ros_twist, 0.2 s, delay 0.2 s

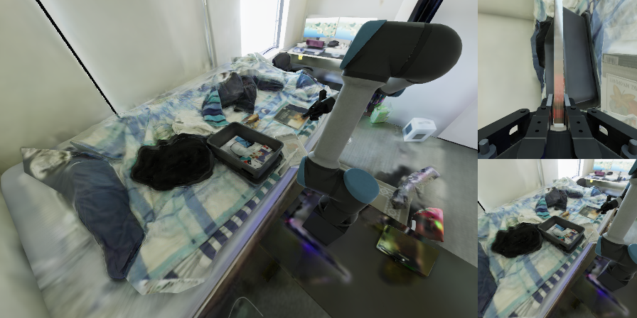R 361 -262 230, 41 86 -31, -8 -30 -95, 11. Camera 63 505 769, 48 -44 -76, -70 -71 -4

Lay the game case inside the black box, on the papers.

twist: {linear: {x: 0.008, y: 0.002, z: -0.021}, angular: {x: 0.02, y: 0.00, z: -0.01}}
gripper: {position: 0.000}
